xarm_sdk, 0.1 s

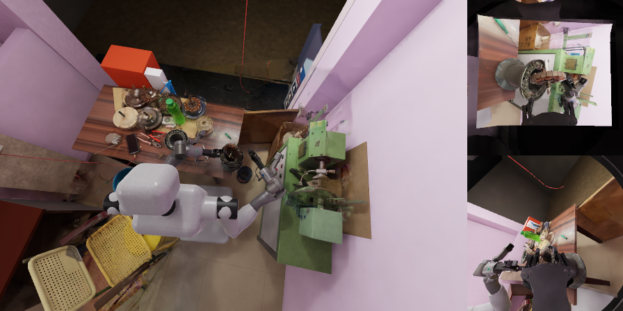R 345 -346 229, 84 53 -15, 17 -52 -84, 36. L 315 -167 240, 14 -81 -58, 11 -57 82, 72. Camera -7 -251 1241, 30 1 -95, 5 -100 1
right.set_servo_cartesian([345.3, -346.4, 228.8, -100.5, -31.9, -52.3])
right.set_gripper_position(423)
left.set_servo_cartesian([315.0, -166.8, 239.9, 125.1, 0.4, 10.3])
left.set_gripper_position(850)

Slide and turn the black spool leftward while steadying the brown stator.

right.set_servo_cartesian([323.2, -341.9, 203.9, -98.1, -22.2, -52.4])
right.set_gripper_position(412)
left.set_servo_cartesian([315.0, -166.8, 239.7, 125.1, 0.4, 10.3])
